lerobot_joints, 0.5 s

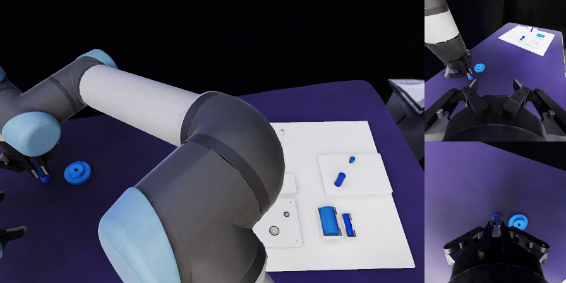R joints -142 -39 59 -111 -90 23, 549 352 54, 1 0 -100, 27 -96 0, 12. L joints -157 -83 136 -150 -140 80, 398 364 138, 39 -66 -64, -86 -50 0, 85. Camera 7 61 803, 58 -11 -81, -19 -98 0
{"right_j1.pos": -142.1, "right_j2.pos": -38.7, "right_j3.pos": 58.6, "right_j4.pos": -110.6, "right_j5.pos": -90.0, "right_j6.pos": 22.6, "right_grip.pos": 14, "left_j1.pos": -156.5, "left_j2.pos": -83.1, "left_j3.pos": 135.6, "left_j4.pos": -150.2, "left_j5.pos": -139.7, "left_j6.pos": 79.7, "left_grip.pos": 100}

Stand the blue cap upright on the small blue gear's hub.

{"right_j1.pos": -142.2, "right_j2.pos": -37.7, "right_j3.pos": 58.0, "right_j4.pos": -110.6, "right_j5.pos": -90.0, "right_j6.pos": 22.6, "right_grip.pos": 2, "left_j1.pos": -156.5, "left_j2.pos": -83.1, "left_j3.pos": 135.6, "left_j4.pos": -150.2, "left_j5.pos": -139.7, "left_j6.pos": 79.7, "left_grip.pos": 100}
